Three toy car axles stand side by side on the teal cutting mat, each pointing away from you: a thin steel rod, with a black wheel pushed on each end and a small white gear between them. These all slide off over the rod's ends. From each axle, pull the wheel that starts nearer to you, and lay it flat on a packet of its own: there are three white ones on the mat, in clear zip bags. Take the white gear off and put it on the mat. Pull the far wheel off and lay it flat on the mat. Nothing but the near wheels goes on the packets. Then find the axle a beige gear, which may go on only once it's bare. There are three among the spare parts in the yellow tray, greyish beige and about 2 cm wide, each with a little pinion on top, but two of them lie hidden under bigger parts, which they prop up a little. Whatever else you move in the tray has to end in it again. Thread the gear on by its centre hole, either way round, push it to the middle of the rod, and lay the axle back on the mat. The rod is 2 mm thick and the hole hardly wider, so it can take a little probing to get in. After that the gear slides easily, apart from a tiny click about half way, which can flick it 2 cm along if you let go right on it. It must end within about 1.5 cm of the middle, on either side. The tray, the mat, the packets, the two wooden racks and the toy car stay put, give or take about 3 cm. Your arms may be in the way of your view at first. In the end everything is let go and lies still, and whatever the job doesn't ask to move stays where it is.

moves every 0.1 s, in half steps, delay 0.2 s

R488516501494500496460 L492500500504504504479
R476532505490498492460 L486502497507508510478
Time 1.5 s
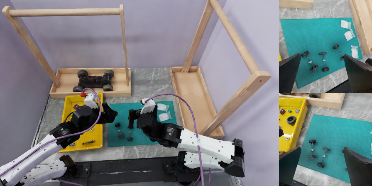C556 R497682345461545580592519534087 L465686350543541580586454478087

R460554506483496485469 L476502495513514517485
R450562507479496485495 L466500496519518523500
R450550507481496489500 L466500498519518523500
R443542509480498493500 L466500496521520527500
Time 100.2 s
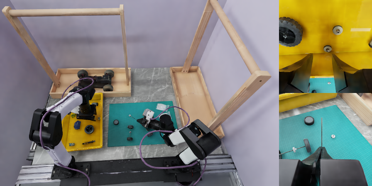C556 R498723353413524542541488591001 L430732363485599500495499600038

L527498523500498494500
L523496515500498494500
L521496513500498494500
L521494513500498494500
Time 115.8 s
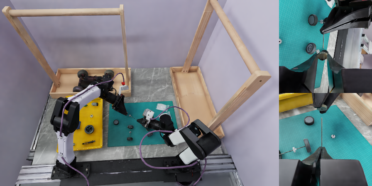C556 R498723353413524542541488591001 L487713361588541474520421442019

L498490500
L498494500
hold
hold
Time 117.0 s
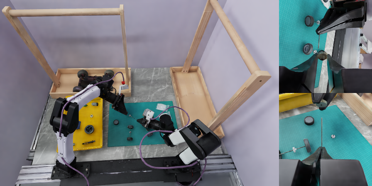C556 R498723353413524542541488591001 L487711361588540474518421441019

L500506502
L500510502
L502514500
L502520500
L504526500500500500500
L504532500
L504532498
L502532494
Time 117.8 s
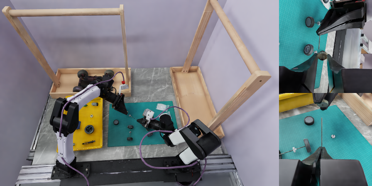C556 R498723353413524542541488591001 L487711362588540475517422440019

L500532492492500502500
L498530492492498502500
L498530492492498502500
L498530492492498502500
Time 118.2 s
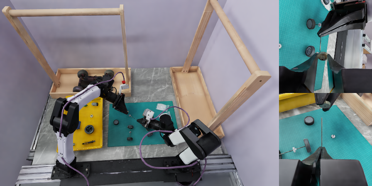C556 R498723353413524542541488591001 L488711362588539475517423438019

L498522494492500502500
L500514498494500502500
L500508498
hold
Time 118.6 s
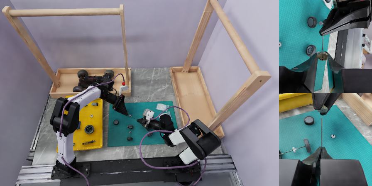C556 R498723353413524542541488591001 L487714361588540474518422440019

L500496498
L500496498
L500496498
L500496498
L500496498
L500496498
L500496498
L500496498
L500496498
L500496500
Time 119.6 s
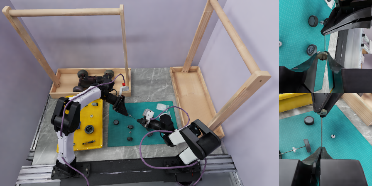C556 R498723353413524542541488591001 L487715361588540474518421441019

hold
L502496500
L502496502
L502496502
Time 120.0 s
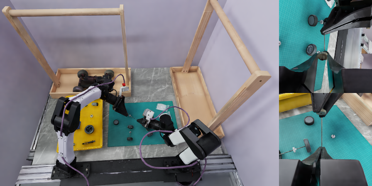C556 R498723353413524542541488591001 L487715361588540474518421442019

L502496502
L502496502
R496500502 L502496502
R494502502 L500496502
R490500503 L500496502
R486500505 L500496502
R488496507 L500496502
R490492509 L502496502
R492488510 L500498502
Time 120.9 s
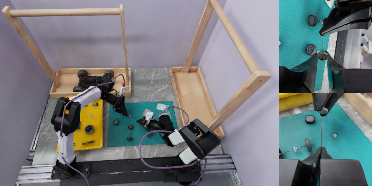C556 R497724352413525542540489591001 L487715361588540473518421442019

R492486510
R492488508
R492488508
R494490508
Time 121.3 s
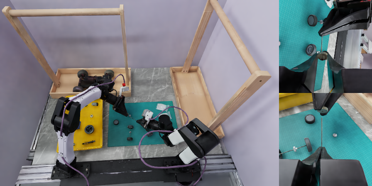C556 R497724353413525542540489591001 L487715361588540473518421442019

R496494504
R498496502
hold
hold
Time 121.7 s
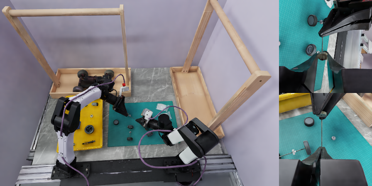C556 R496723353413524542541488591001 L487715361588540473518421442019

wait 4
R498498500
R496498500
R494496500
R494498500
R496498502
hold
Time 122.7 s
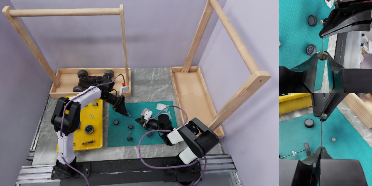C556 R495722353412523542540488591001 L487715361588539474518421442019

hold
hold
hold
hold
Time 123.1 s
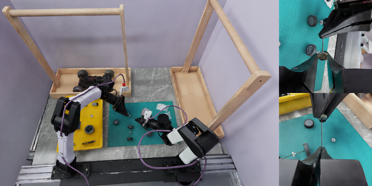C556 R495722354413523543541488590001 L487715361588539473518421442019

hold
L502502500
L504502498
L510506497
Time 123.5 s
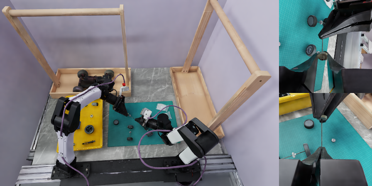C556 R495722354413524542541488591001 L487715361588539473518421442019

L514508495
L516510491
R500502496 L517514489
R498502494 L521518485
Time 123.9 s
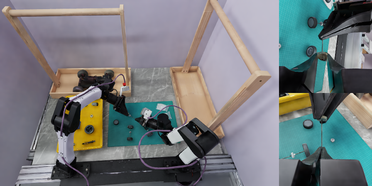C556 R495722355413524544542488590001 L488715362588539474517421441019

R498504494 L519520483
R498504494 L515518485
R498504494 L513518487
R498504496 L513518487
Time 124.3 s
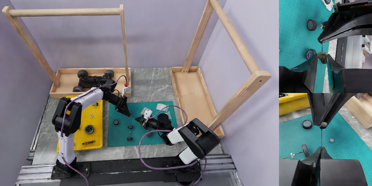C556 R495722355413523544542488590001 L491716360588539473516421440019

R498504496 L513518489
R500504496 L515518489
R500504496 L517518489
R500504498 L512516491
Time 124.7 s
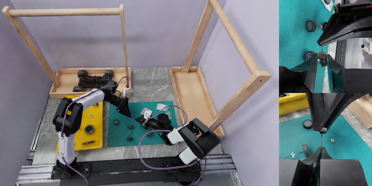C556 R495722354413523543542488590001 L493717359588539473517421441019

R500504498 L512516491
L510514493
L508514494
L506512494
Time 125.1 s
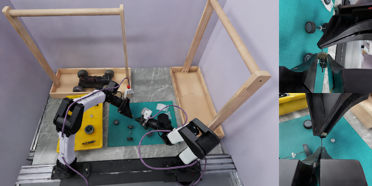C556 R495722354413523543541488590001 L495718358588539473517421442019

L504510496
L502510496
L502510496502498502514
L502510496502498502512
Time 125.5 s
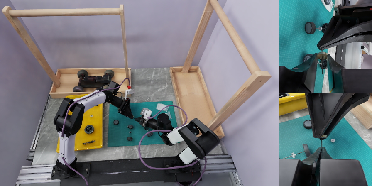C556 R495722354413523543541488590001 L495718358588539473517420442019

L500510496502498502510
L496512496
R504498504 L494514498496498506500
R502498502 L494514498496498506500
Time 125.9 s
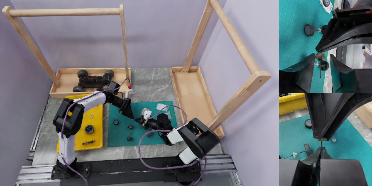C556 R495722354412524542540488591001 L496718358589538474516422440031

R502498502 L494512500
R502498502 L494510498
R502498502 L496508498
R504498502 L496508496
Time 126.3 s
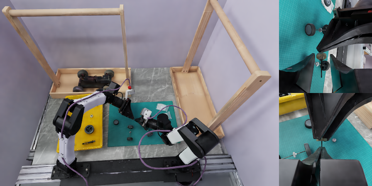C556 R494722354412524542540488591001 L496718358589539474517422440031

R502498502 L498506496
R502498502 L498506496
L498506498
L500506498
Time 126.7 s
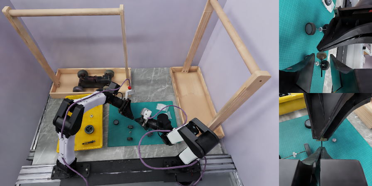C556 R494722354412524542540488591001 L496719358588539474518421441031

L500506500
L500504500
L500504500
L500504500
L500504500
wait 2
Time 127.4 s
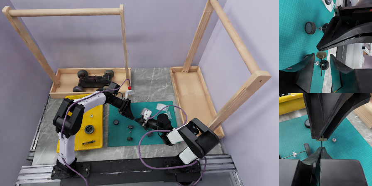C556 R495722354413524542541488591001 L496719357588540474518421441031

hold
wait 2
L492494504
L482488507
L463476516
